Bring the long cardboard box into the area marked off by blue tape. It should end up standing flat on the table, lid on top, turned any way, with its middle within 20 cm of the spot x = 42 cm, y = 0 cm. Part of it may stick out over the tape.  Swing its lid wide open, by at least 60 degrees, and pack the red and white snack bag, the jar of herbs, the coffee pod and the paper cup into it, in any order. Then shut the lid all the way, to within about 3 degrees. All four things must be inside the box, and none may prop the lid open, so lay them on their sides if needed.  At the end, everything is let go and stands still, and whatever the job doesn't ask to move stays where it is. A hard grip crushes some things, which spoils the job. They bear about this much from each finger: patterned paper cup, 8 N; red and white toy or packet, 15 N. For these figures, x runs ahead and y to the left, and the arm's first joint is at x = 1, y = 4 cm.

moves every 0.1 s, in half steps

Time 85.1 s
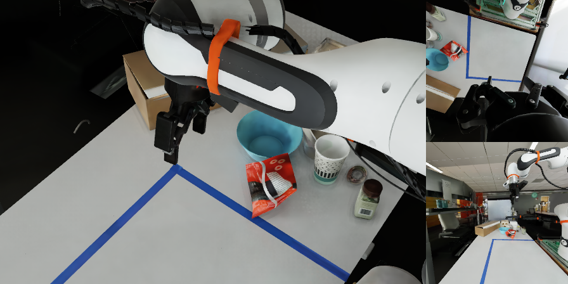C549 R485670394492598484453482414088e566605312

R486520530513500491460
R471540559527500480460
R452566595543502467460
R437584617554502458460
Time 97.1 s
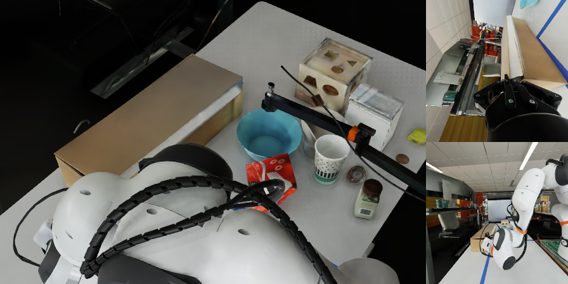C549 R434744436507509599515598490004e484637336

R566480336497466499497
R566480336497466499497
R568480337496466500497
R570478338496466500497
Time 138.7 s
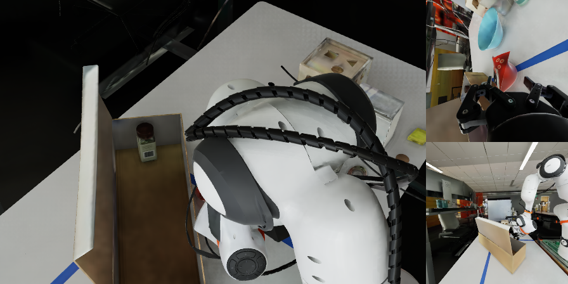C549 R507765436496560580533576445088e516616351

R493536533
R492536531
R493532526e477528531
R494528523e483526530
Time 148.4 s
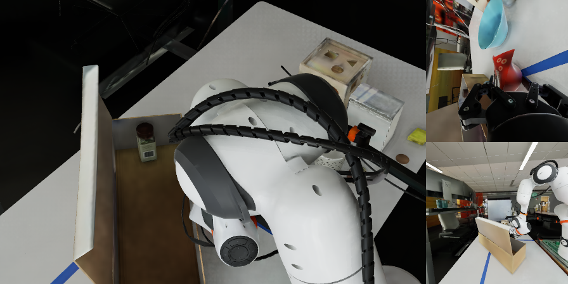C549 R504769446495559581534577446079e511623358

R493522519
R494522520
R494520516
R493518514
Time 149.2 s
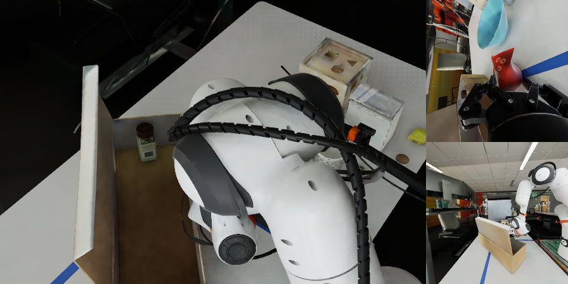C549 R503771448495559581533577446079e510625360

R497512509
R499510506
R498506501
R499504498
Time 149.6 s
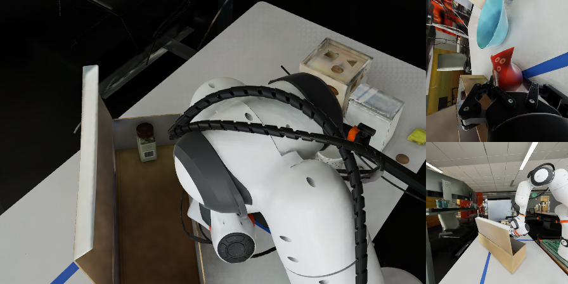C549 R503772449496559581533577445079e510625361

R500502496
R500502496
R500502496
R500500496
R500500496
R500500496
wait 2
R499500498498500501505
R500500500498500501505
R500500500498500501496
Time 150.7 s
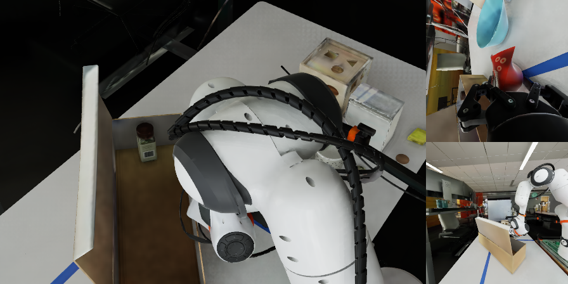C549 R503772449495559580533577445084e510626361

R502502499498500501493
R502500499498500501495
hold
hold
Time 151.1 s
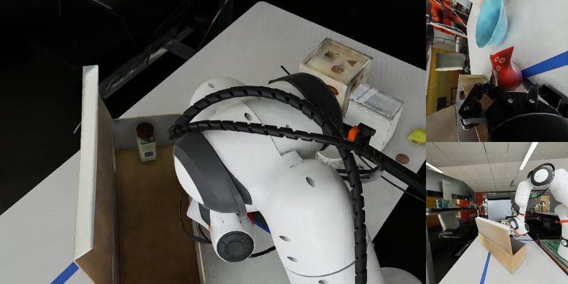C549 R503773449496560580533576444078e510626361

hold
hold
hold
hold
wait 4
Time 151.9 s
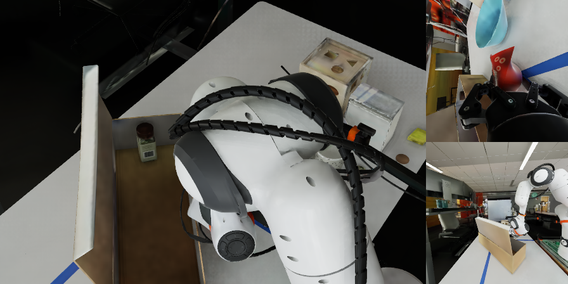C549 R503773449495560580533576444078e510626362

hold
hold
R500500500500500500505
R500500500500500500505
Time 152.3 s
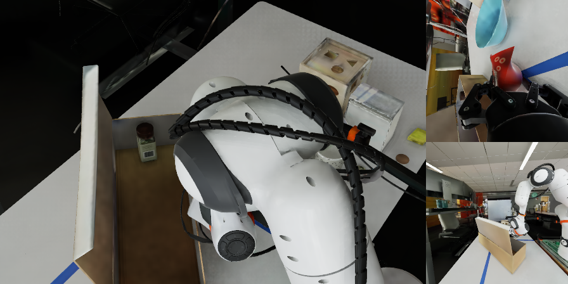C549 R503772449495560580533576444081e510626362

R500500500502500499496
R500502500502500499493
R500500500502500499494
hold
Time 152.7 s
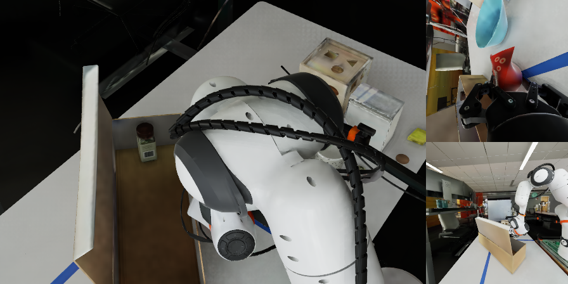C549 R503772449495560580533576444076e510625362

hold
hold
hold
hold
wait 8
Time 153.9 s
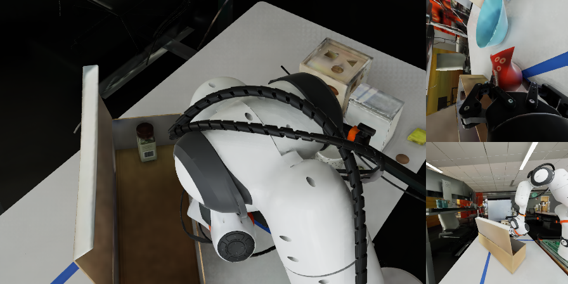C549 R503772449495560580533577445076e510626361

hold
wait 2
R500496500
R500490500
R500490500
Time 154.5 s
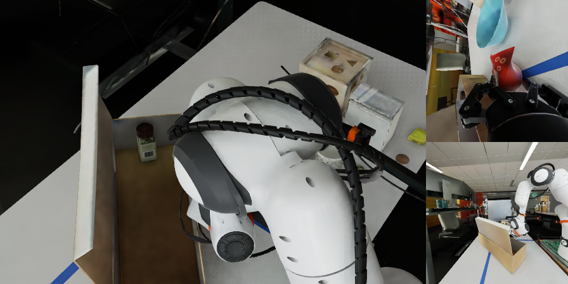C549 R503772449496560580533577445076e510625361

R500490500
R500492500
R502492499
R500492500
R500492500
R500492500
R499492498
R499492498
R499494498
R499496498
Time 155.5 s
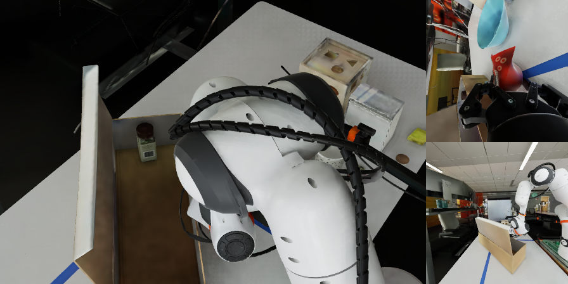C549 R503771449496559580533577445076e510625361

hold
hold
hold
hold
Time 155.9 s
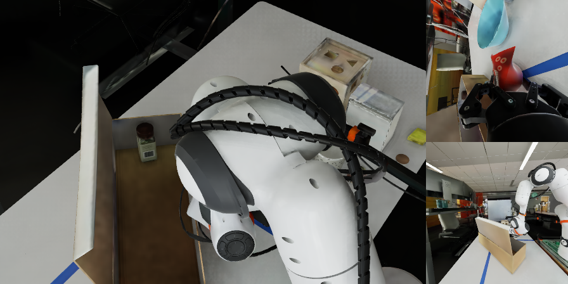C549 R503771449496560580533577445076e511624360

hold
R501490497508500502500
R500478493517500501500
R501468487527500502500
R498460482533500503500
R497460481534500502500
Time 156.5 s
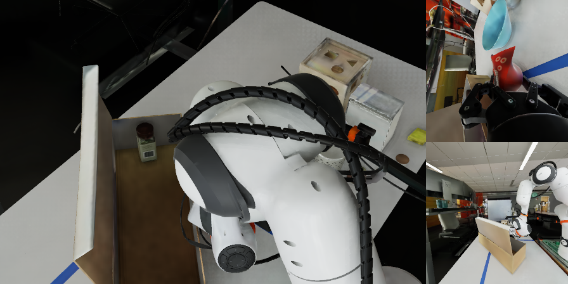C549 R504768448496551586533582453076e510624359

R497460481533498503500
R496468486524498504500
R496478491517498504500
R496484498510500505500
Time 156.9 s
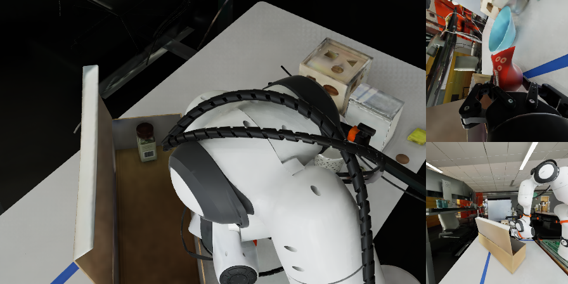C549 R504765445496543590534586461076e509623357

R494486502508500505500
R491488501506500506500
R491490501506500506500
R493494500505500504500
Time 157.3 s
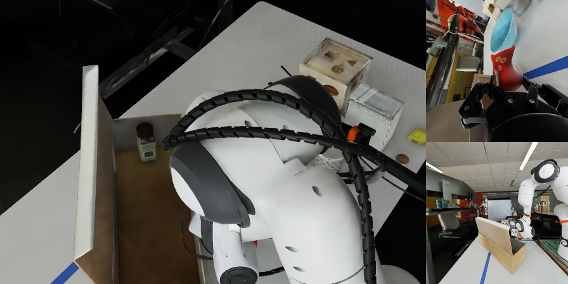C549 R504764446495542591533586462076e509623356

R493498497
R496500498
hold
hold
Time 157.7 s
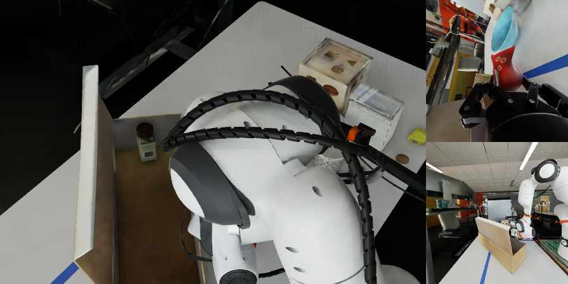C549 R503763446495540591532587463076e509623356

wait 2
R515470509501502502500
R530440517503506501500
R533394526503506501500
R533358529499506498500
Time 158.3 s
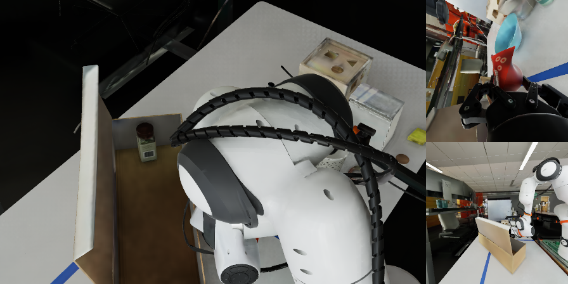C549 R506756449497538593530589465076e514619354

R482358524488498493500
R433366515479490490500
R383402507472482487500
R353436504469476485500
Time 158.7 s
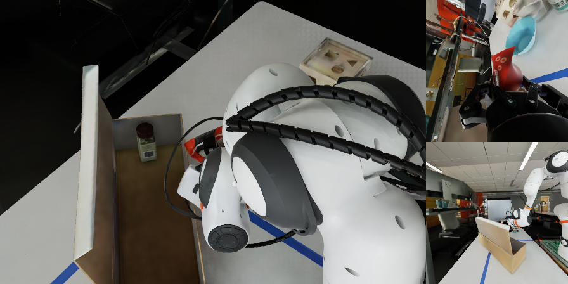C549 R497738451496545589533585459076e527610345

R337476505469474485500
R332508509469472482500
R348540515474474481500
R364564521478474481500
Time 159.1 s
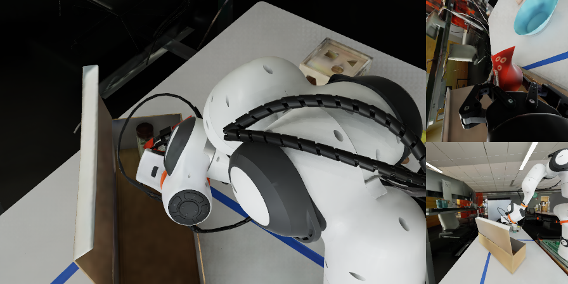C549 R477734450489555583541578453076e526609343

R390596528484478482500
R408618531487480484500
R430628531490482485500
R440630529491484489500
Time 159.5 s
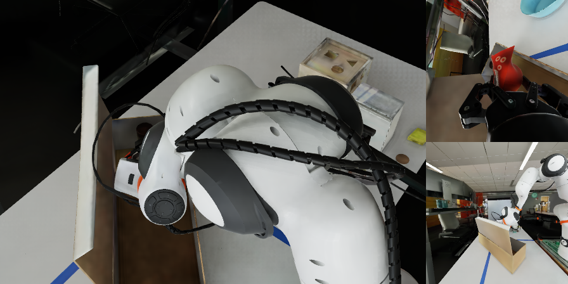C549 R462747451486560579551572454076e512618350

R457620525493488493500
R469610525494490494500
R481590522495492496500
R487576520496494498500e473552546
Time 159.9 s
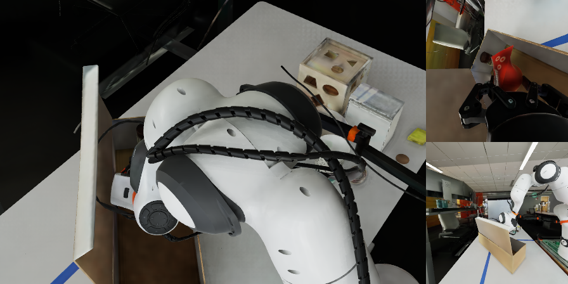C549 R459760452485562577554570454076e504626356

R491560520e482542538
R493548519
R494536516
R493526514
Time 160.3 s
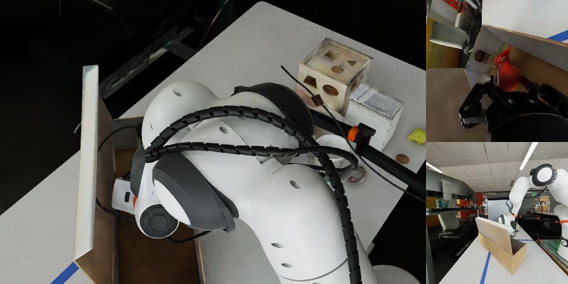C549 R459765453485563576554570453076e503629359

R491522513
R491520513
R493520512
R495520510
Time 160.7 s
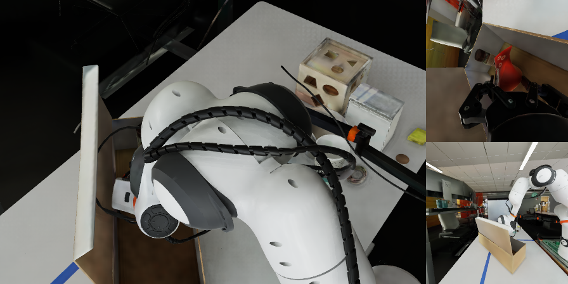C549 R458766454484563576555570454076e502630360

R495516508
R496510505
hold
hold
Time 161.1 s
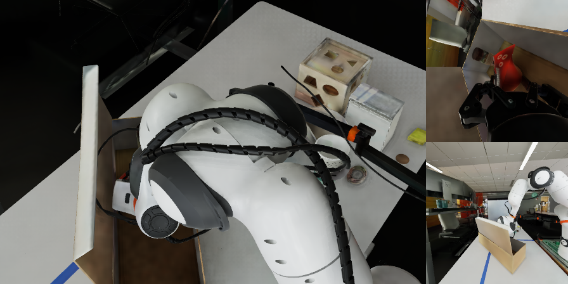C549 R457768455484563576555570454076e501632361

R501494497
R501494497
R502494496
R502496496
R502496496
R502496496
R502496496
R502496496
R502494496
R503496498
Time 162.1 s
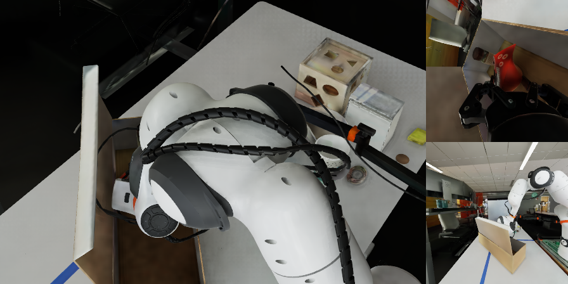C549 R457768455484563576555569454076e501632361

R503496498
R503498498
R503500498
R505500497
R503500498
R503500498
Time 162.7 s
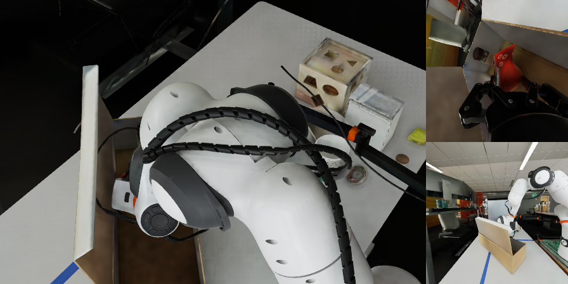C549 R457768455483563576555569454076e502632361

hold
hold
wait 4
R501500502502500499512
R501500502502500499512
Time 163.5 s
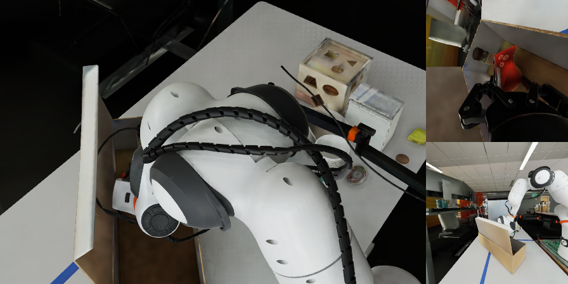C549 R457768454484564575555569454083e502631361

R501500502502500499510
hold
hold
hold
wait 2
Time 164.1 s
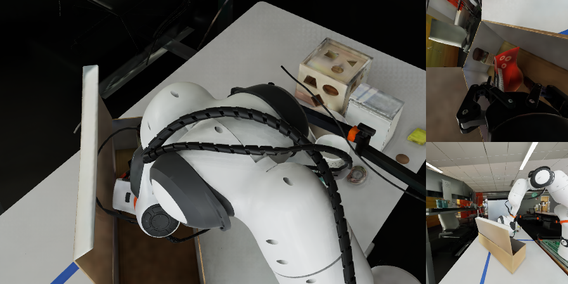C549 R458768454484563576555569454088e502631361

hold
hold
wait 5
R504482483
R507464467
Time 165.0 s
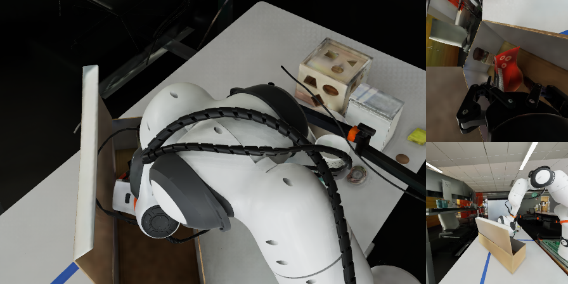C549 R458767454484563576556569454088e502630360

R510444453
R514430444
R529408453500506500500
R545392464502510499500
